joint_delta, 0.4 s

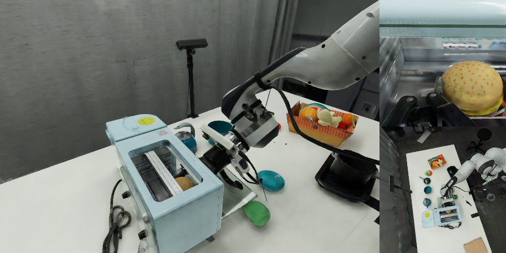R joints -7 64 22 -85 71 127 39, 659 326 103, 6 94 -35, 100 -6 0, 67. Camera 287 555 571, 70 -50 -51, -59 -81 -2

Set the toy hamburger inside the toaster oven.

R517520506527507515510459
